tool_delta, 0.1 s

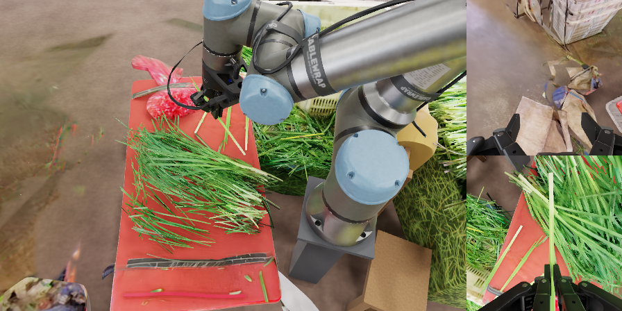R -36 597 526, -9 99 6, -85 -5 -52, 7. L -322 266 -338, -47 87 14, 29 1 96, 87. Camera 1120, 0 83 56, 100 -1 0

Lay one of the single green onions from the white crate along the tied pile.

R540566497495499467499 L500500500500500500501
